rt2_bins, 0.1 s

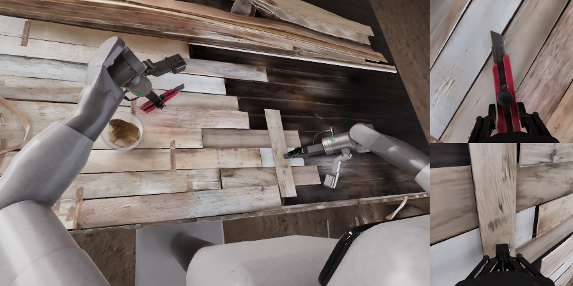R 328 -311 18, -1 57 -82, -1 82 57, 0. L 518 161 41, 24 -34 -91, -81 -58 1, 33. Camera 145 195 701, 31 -30 -90, -8 -95 29

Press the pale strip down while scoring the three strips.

0 128 128 128 128 128 128 255 128 128 128 128 128 128 192
